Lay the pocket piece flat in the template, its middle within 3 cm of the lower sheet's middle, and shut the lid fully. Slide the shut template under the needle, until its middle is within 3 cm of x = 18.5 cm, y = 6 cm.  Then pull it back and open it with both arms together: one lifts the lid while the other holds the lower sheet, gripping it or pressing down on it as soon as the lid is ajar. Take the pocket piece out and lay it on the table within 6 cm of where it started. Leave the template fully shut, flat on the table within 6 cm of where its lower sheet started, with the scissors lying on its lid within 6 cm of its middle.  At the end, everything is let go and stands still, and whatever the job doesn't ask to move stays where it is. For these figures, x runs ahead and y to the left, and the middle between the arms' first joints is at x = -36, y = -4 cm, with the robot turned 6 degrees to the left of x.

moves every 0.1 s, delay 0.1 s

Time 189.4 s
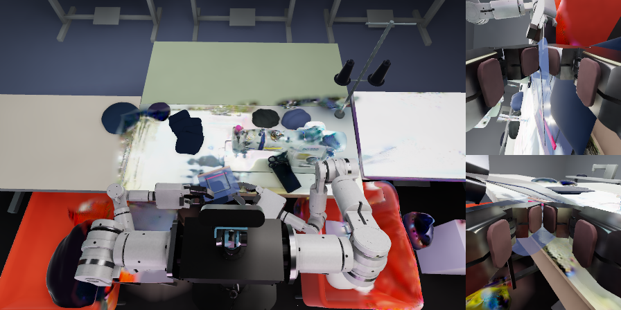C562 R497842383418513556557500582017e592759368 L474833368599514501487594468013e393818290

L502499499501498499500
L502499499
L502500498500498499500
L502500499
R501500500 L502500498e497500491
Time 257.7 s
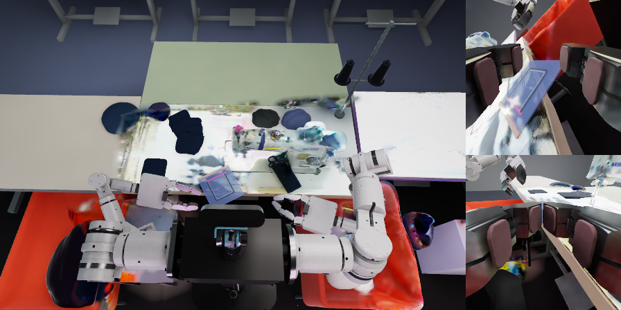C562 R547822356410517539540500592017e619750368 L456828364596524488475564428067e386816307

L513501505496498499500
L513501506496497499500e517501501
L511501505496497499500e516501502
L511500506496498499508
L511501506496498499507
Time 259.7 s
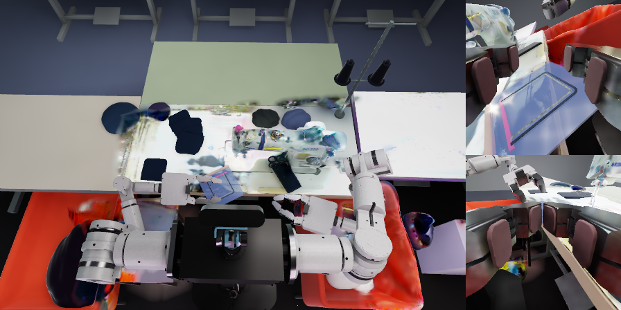C562 R547822356410517539540500592017e619750368 L482830375599517500494538408075e402817299

L512501505496497499500
L513501505495497499500e496501491
L513500506495497499500e492502490
L510503502496499500500
L510502504497498499500
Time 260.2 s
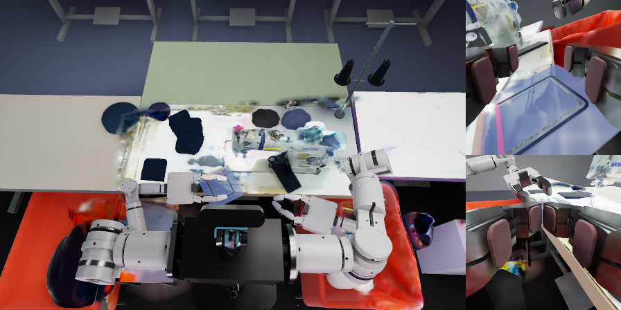C562 R547822356410517539540500592017e619750368 L488831378599516504499530405076e403818296

L512501506496497499505
L513501506495498499508e493501492
L513500506496498499500e487502492
L511504503496498500500
L512502505496497499500
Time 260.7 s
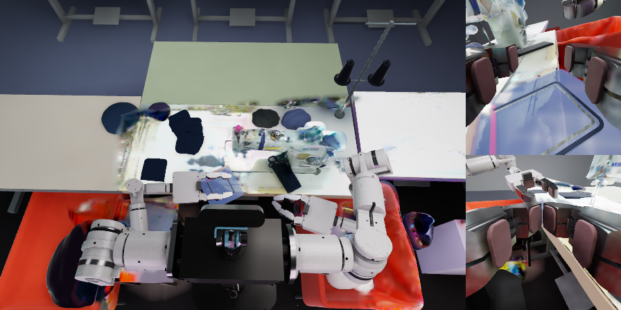C562 R547822356410517539540500592017e619750368 L495832381598516508504523403079e403818293

L511501505496498499500
L512500506497498499506e489501494
L512501507498497499500e485502492
L511505503498498500500
L511502506498498500500
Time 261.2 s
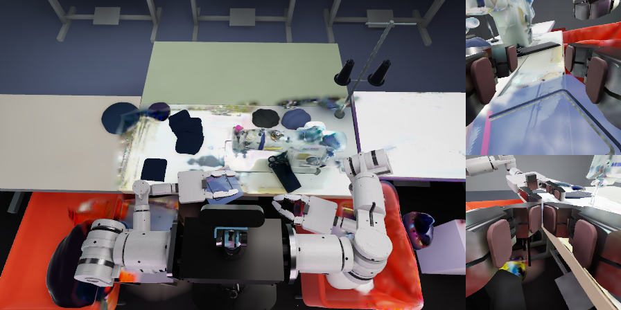C562 R547822356410517539540500592017e619750368 L501833385598515512509518402081e402818291

L512501507498498499500
L512500507498497499500e490501496
L511501507498497499500e485502494
L508503502
L507502505499499500506
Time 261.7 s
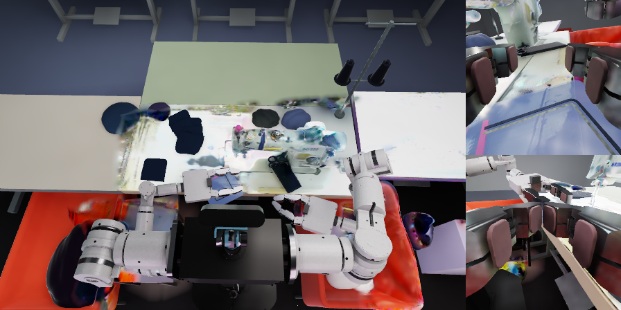C562 R547822356410517539540500592017e619750368 L507833388598514516514514402081e401818289

L510501507498498500507
L512501508498497500500e492501498
L511501508499497499500e487501498
L511503504499499500500
L511502506498498500500
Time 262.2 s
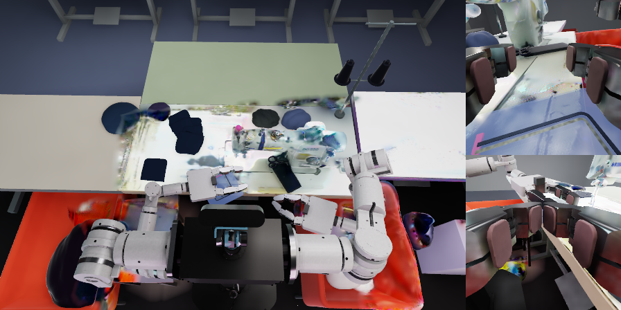C562 R547822356410517539540500592017e619750368 L512834392597514520518511402088e399819289

L511502508
L510501506499498499500e489501501
L509500507499498499505e485501500
L510503505499498500507
L511502508499497500500
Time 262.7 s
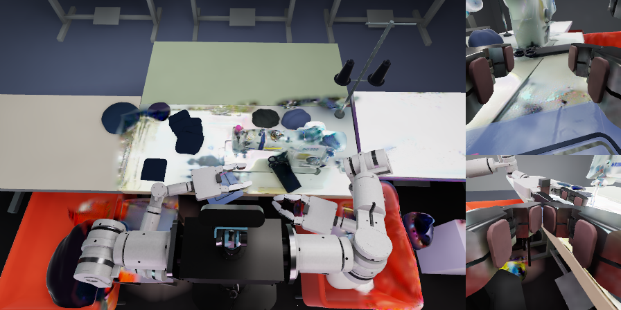C562 R547822356410517539540500592017e619750368 L518835397596514524523509403088e399819289

L512501508498498500500e497501502
L512500508498498499505e491501504
L511501506499498500500
L511502507499498500500
L509501507
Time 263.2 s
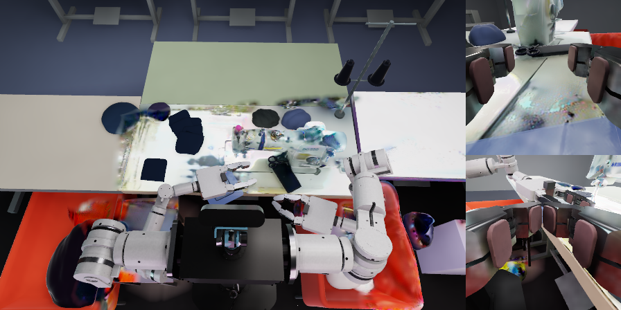C562 R547822356410517539540500592017e619750368 L524836400595515528527506404088e399819290

L510500506499498499506e492501504
L511501508498497499507e490501503
L511503506499498500500
L511502508499498500500
L512501508498498499500
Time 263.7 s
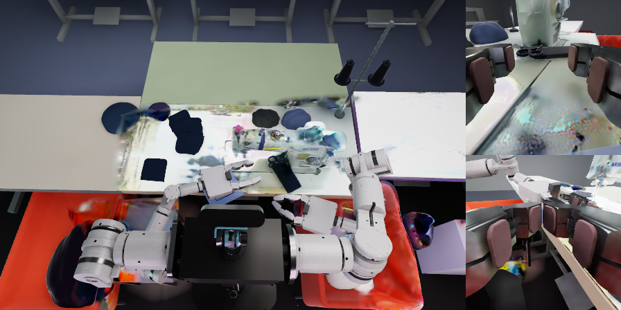C562 R547822356410517539540500592017e619750368 L529837404594515532532503405093e400819291

L511500508499497499500e495501505
L511501508499497500500e491501505
L510502504
L510501505499499500500
L511500507499499499506
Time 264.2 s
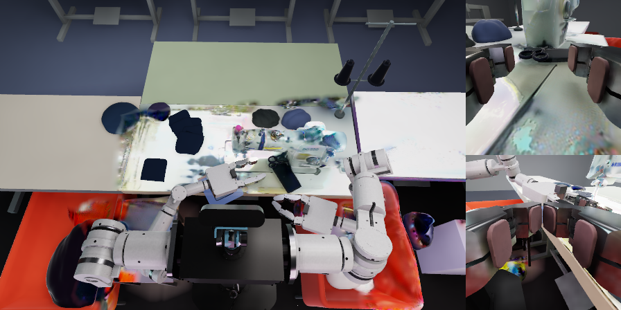C562 R547822356410517539540500592017e619750368 L535838408592515535536501407094e400819294

L511500507499499499500e493500511
L509501507e489501511
L509501504
L508501505500499500500
L507501505
